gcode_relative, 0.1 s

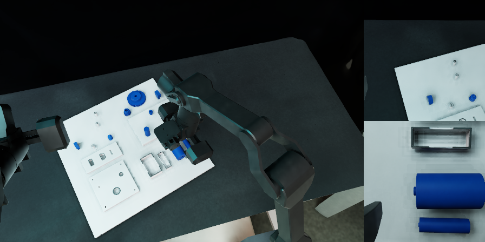R 341 -61 76, -7 19 -98, 95 31 -1, 76. L 354 258 294, 79 1 -62, 2 -100 1, 86. Camera 20 -1 807, 47 -10 -88, -23 -97 -2

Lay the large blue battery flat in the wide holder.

T1 G91 G1 X2.4 Y1.6 Z-4.2 A0.0 B0.0 C0.3 S75.8
